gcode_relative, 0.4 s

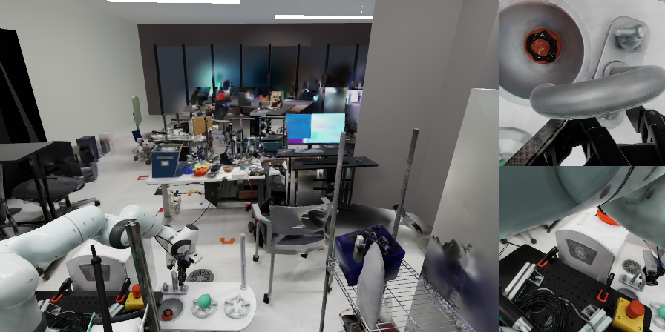R 602 -258 -296, -9 25 -96, 93 37 1, 38. Camera -531 -693 799, 94 4 -34, 5 -100 0

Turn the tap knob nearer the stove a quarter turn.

G91 G1 X-0.1 Y-0.1 Z-18.6 A0.2 B0.1 C0.0 S38.0
